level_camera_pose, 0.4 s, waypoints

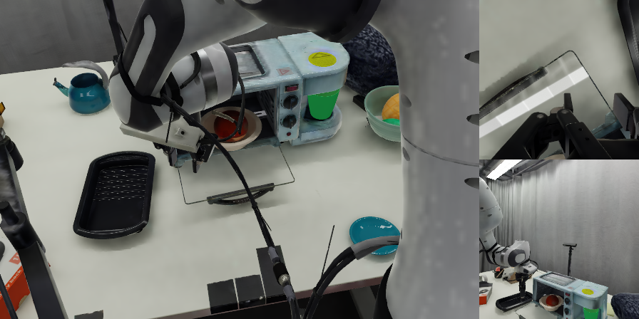R -133 604 626, -6 100 5, -94 -8 33, 48. Camera 722, -3 69 72, 100 4 0
R467651407494600505406492533048

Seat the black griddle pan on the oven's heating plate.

R445651408499597523400500495048
